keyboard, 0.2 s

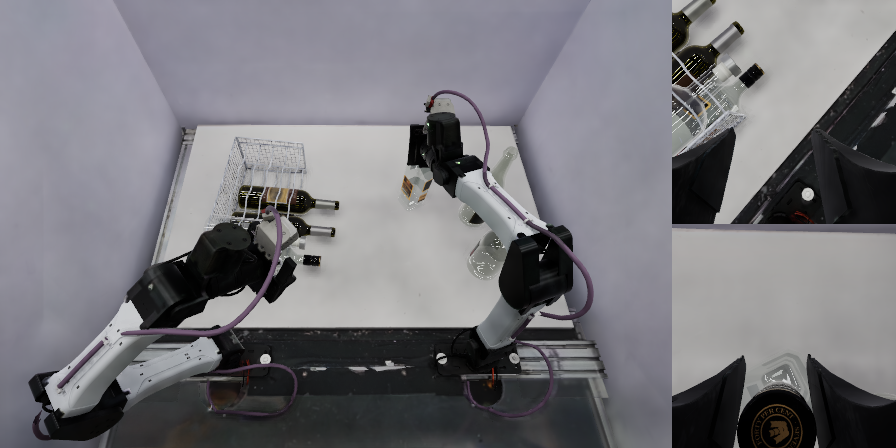R 228 748 648, -2 49 87, 100 -1 3, 49. L -107 686 294, 61 58 54, 66 1 -75, 66. Camera 961, 0 87 49, 100 0 0

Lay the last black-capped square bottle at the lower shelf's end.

R> f3 w4 x1 L> x1
